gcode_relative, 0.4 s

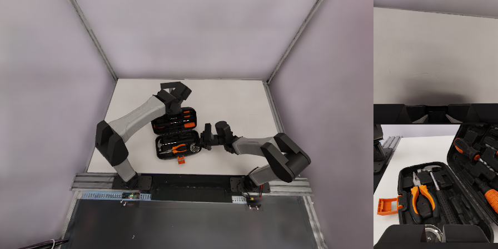R 204 -34 31, 8 90 -43, 100 -10 -2, 2. L 341 102 169, 65 16 -74, 19 -98 -5, 25. Camera -123 14 843, 49 1 -87, 2 -100 0

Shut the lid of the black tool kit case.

T1 G91 G1 X-0.1 Y0.1 Z0.1 A0.0 B0.0 C0.0 S1.8
T2 G91 G1 X-17.5 Y-1.7 Z-0.4 A1.3 B-4.4 C-0.8 S20.3
